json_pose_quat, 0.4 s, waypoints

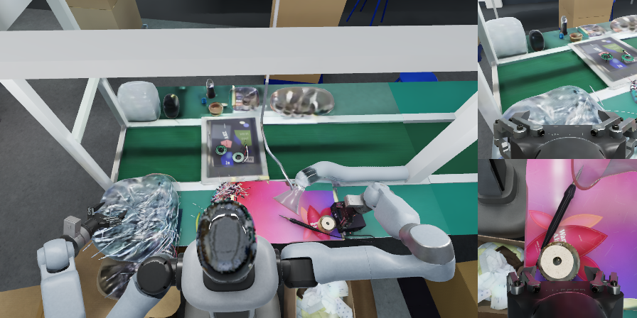R 262 -486 75, 0 29 -96, 100 0 0, 74. L 293 459 254, 75 -29 -59, -36 -93 0, 103. Camera -135 -13 1352, 50 -3 -86, -4 -100 1
{"right": {"position": [0.262, -0.486, 0.075], "rotation": [0.103, -0.698, -0.701, -0.102], "gripper": 0.074}, "left": {"position": [0.293, 0.459, 0.254], "rotation": [0.082, 0.876, -0.164, 0.446], "gripper": 0.103}}

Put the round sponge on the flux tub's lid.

{"right": {"position": [0.257, -0.523, 0.139], "rotation": [0.101, -0.700, -0.700, -0.099]}}
